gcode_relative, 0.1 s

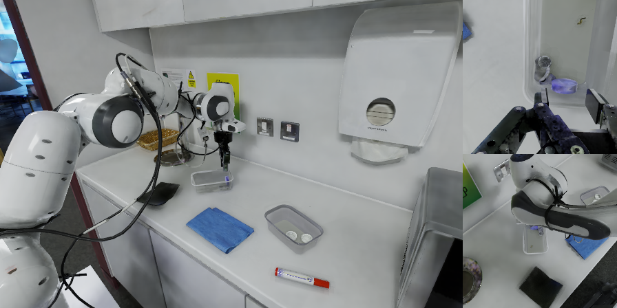R 690 115 90, -6 -3 -100, 56 83 -6, 48. Camera 58 -550 574, 65 64 -42, 69 -73 -4

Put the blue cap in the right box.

G91 G1 X0.1 Y0.2 Z-0.5 A0.0 B0.0 C0.0 S47.9
